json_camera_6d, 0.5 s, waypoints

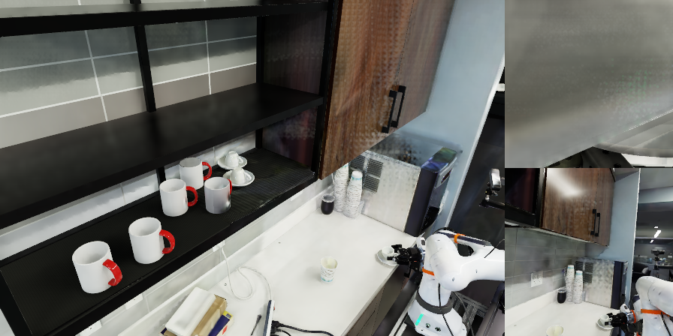R 730 470 1804, -99 3 12, -9 45 -89, 59. Camera 1307, 0 -88 -48
{"arm": {"position": [0.730, 0.470, 1.804], "rotation": [0.085, 0.891, 0.445, -0.091, 0.452, -0.887], "gripper": 0.059}}

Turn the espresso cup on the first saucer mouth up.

{"arm": {"position": [0.729, 0.472, 1.802], "rotation": [0.103, 0.877, 0.468, -0.091, 0.477, -0.874], "gripper": 0.045}}
